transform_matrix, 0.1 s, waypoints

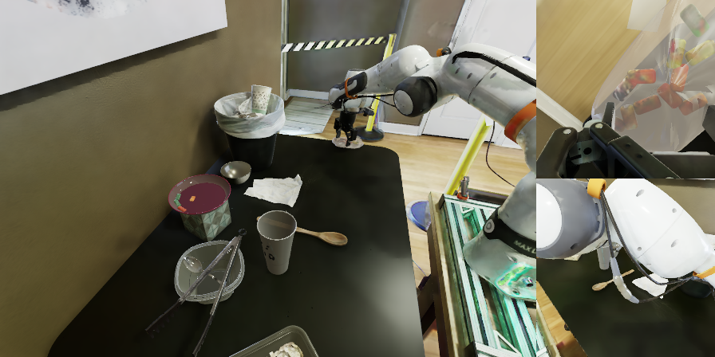R 461 -637 13, 3 -3 -100, -71 70 -4, 80. Camera 359 558 645, 32 -74 -60, -93 -38 -2
matrix: -0.705 -0.709 0.028 0.461 -0.710 0.704 -0.034 -0.637 0.004 -0.044 -0.999 0.013; gripper: 0.080

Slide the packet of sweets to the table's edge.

matrix: -0.705 -0.709 0.028 0.461 -0.710 0.704 -0.035 -0.637 0.005 -0.044 -0.999 0.013
